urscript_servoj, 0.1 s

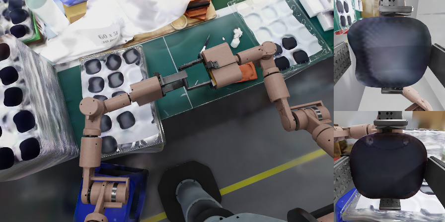R joints -51 82 95 -48 92 99 -93, 541 -96 322, 0 100 -1, 100 0 0, 76. L joints -132 -105 106 -51 -89 68 -5, 543 -81 317, 0 -100 2, 0 2 100, 82. Camera 294 69 1099, 20 -7 -98, -35 -94 0
servoj([-0.8980, 1.4353, 1.6591, -0.8333, 1.6057, 1.7251, -1.6271]) # right
rq_move(20) # right
servoj([-2.2979, -1.8403, 1.8541, -0.8872, -1.5461, 1.1849, -0.0824]) # left
rq_move(1) # left

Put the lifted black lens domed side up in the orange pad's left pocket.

servoj([-0.8976, 1.4217, 1.6653, -0.8502, 1.6149, 1.7387, -1.6086]) # right
rq_move(30) # right
servoj([-2.2903, -1.8214, 1.8566, -0.9302, -1.5477, 1.1947, -0.1150]) # left
rq_move(0) # left
